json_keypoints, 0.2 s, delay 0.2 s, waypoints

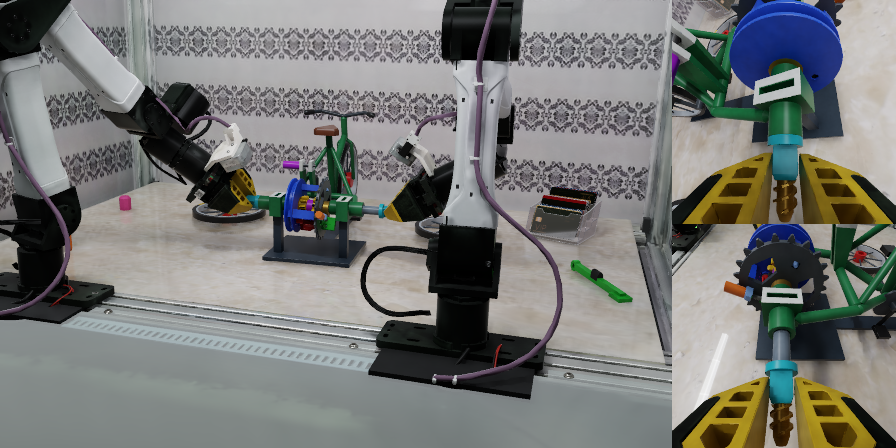R 297 -145 94, 0 86 -51, 100 4 7, 15. L 282 104 94, 34 -72 -60, -90 -5 -44, 15. Camera -865 -412 398, 92 29 -27, 30 -95 1
{"right": {"points": [296.7, -248.0, 155.7, 279.3, -145.8, 92.8, 314.2, -144.3, 95.2]}, "left": {"points": [241.6, 190.7, 166.2, 266.6, 103.1, 86.2, 297.9, 105.0, 101.5]}}

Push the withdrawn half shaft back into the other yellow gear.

{"right": {"points": [298.2, -248.3, 160.8, 282.4, -148.4, 94.3, 313.3, -146.8, 96.7]}, "left": {"points": [242.2, 189.9, 167.6, 266.8, 100.5, 89.6, 295.9, 102.0, 103.8]}}
